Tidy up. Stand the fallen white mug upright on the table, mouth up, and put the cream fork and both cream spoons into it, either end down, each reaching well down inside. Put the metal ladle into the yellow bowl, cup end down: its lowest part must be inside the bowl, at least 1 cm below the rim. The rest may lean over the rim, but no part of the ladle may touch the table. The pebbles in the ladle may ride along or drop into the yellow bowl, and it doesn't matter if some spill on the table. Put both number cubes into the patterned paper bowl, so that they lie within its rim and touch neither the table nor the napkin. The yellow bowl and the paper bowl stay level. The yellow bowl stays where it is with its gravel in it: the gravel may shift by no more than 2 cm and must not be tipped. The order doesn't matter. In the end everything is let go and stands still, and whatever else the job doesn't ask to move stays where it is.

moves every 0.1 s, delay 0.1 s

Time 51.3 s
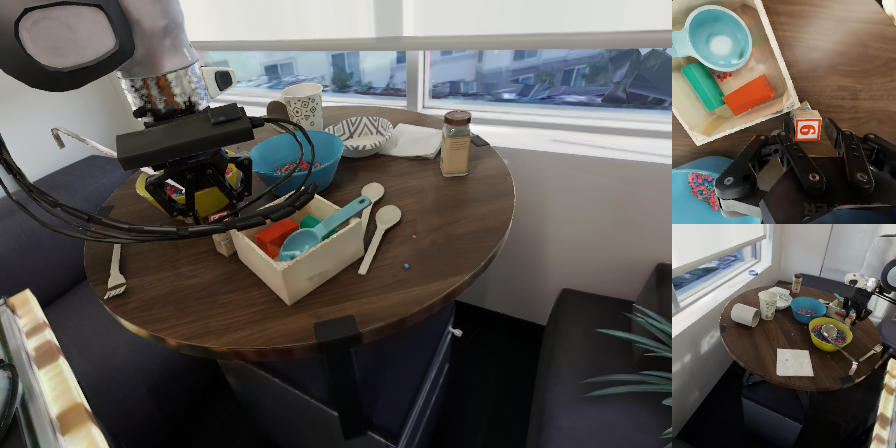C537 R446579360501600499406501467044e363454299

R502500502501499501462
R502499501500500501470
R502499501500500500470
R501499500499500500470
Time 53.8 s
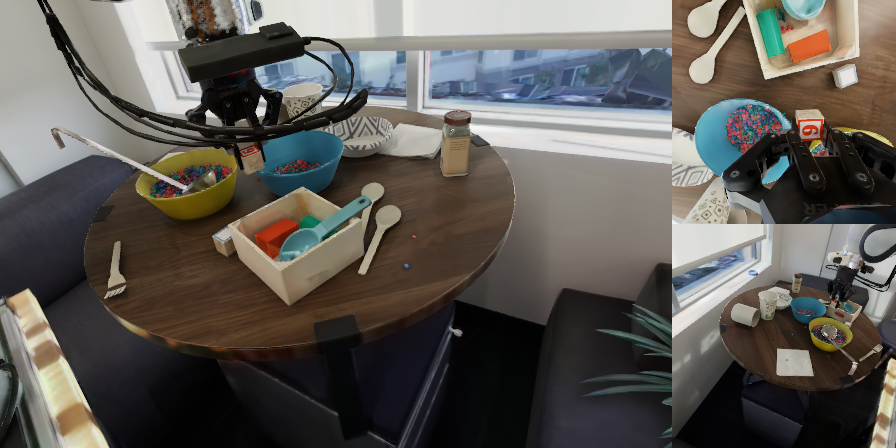C537 R459564381500600502413501452030e369453314

R531502529498494500490
R534501532498493500490
R529501524497494500490
R531501525497494499490
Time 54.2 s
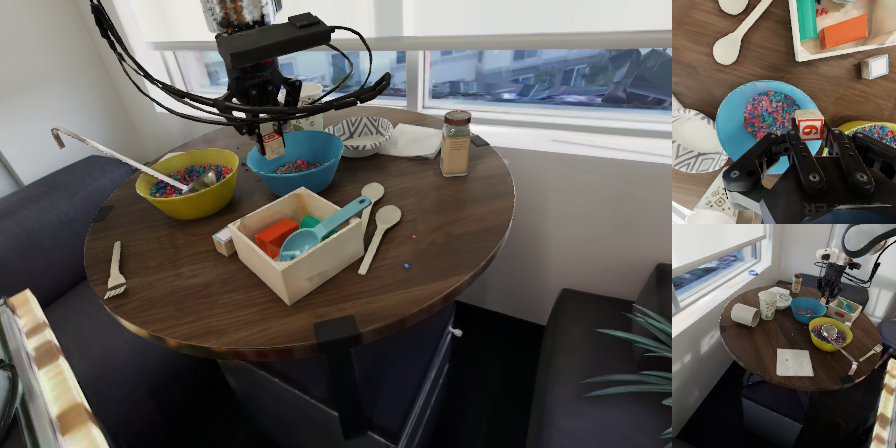C537 R465564391500600502416501446030e372455327

R531501528497493500490
R534500532498493500490
R529501524498495500490
R531502525497494499490
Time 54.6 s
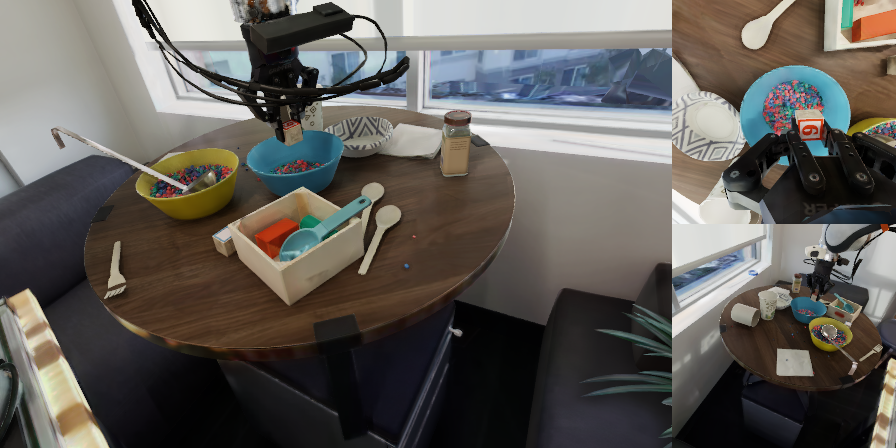C537 R472563401500600502420501440030e375458340

R533503527497494500490
R536502532498493500490
R531502524498495500490e522523530
R533503525498494500490
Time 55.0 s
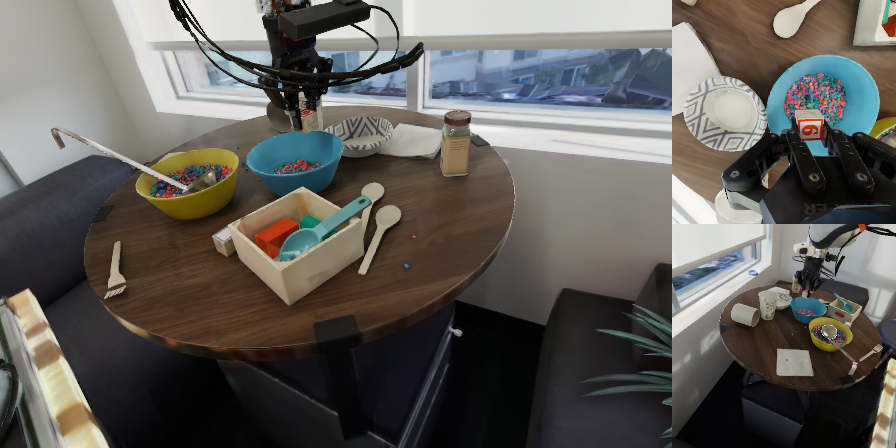C537 R478562410500600501425501434030e379463350

R534503527499494500490
R537501532500493501490
R532501524499495500490
R533503526499495500490
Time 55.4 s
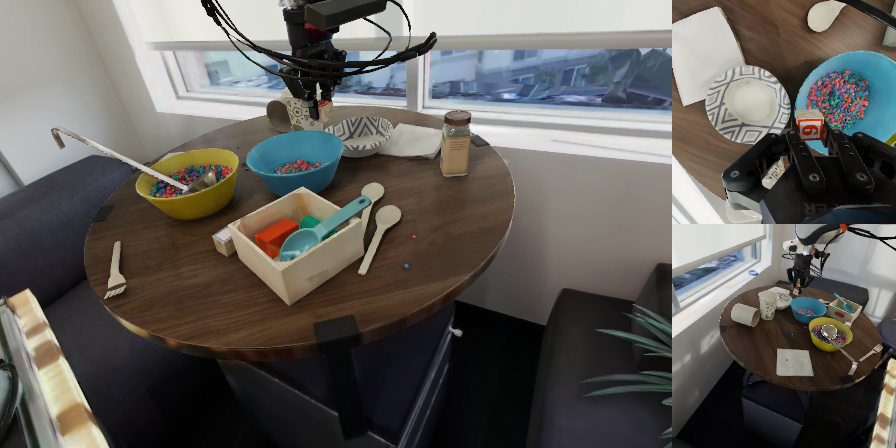C537 R485562419500600501430501429030e384470358

R535504529499494500490
R536504532499493501490
R533504525499495500490
R531511520499495500490
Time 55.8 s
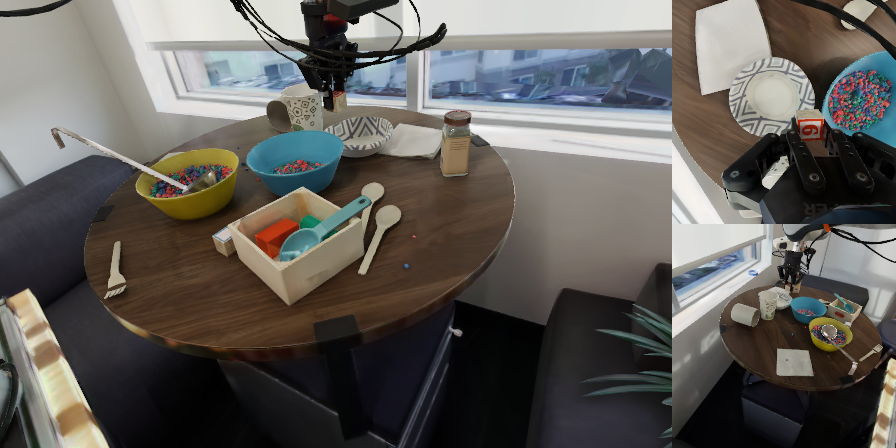C537 R491562428500600500435500424030e390478364

R528515516499496500490
R525517513500496500490
R523515511
R520513508500498500490
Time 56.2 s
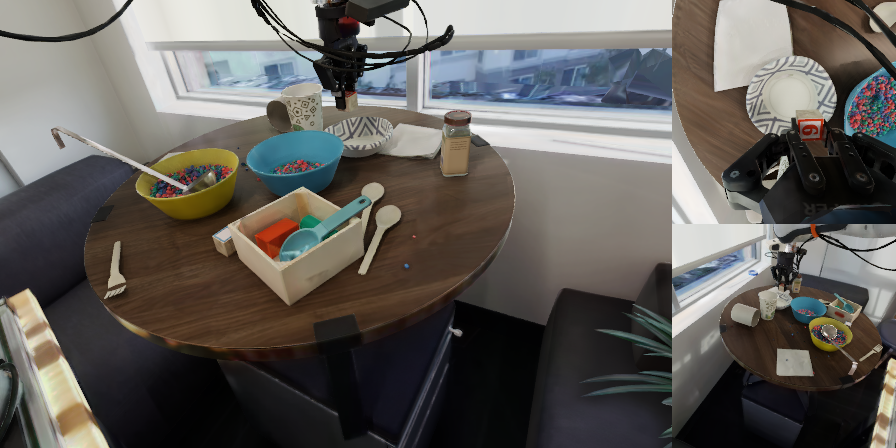C537 R496565434500600500439500420030e396486368

R518510506
R516508505500499500490
R516507504
R515508503501499500490
